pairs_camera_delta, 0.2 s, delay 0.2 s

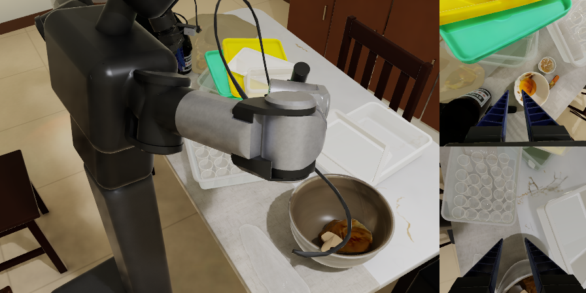R 168 9 1154, -2 34 94, 94 -31 14, 49. L -139 -300 1579, 39 79 47, -24 59 -77, 30. Camera 978, -1 -72 -70

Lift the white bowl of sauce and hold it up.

R: position x=+0 y=+0 z=+0 grip=-1 | L: position x=-5 y=+21 z=+17 rotation rx=+0.0 ry=-0.8 rz=+0.0 grip=-1
